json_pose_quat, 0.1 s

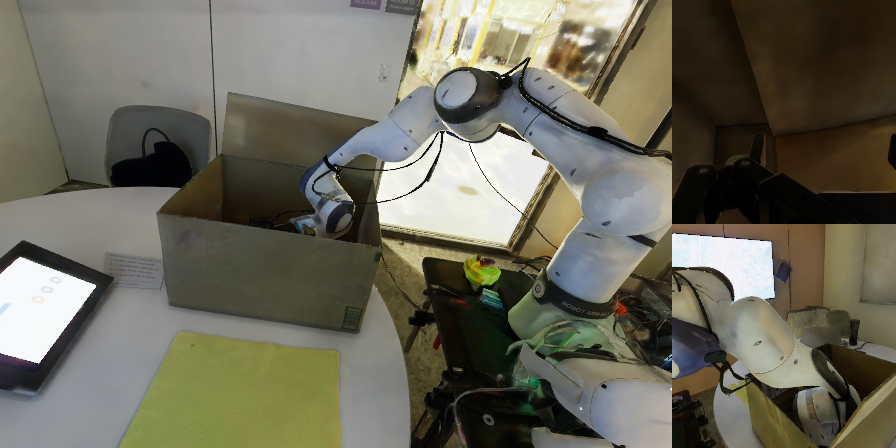R 702 -79 133, 72 69 -1, 7 -6 100, 86. Camera 467 527 628, 1 -86 -52, -98 -10 15
{"arm": {"position": [0.702, -0.079, 0.133], "rotation": [0.245, 0.307, 0.640, 0.660], "gripper": 0.086}}

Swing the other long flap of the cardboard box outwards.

{"arm": {"position": [0.700, -0.068, 0.120], "rotation": [0.239, 0.296, 0.642, 0.665]}}
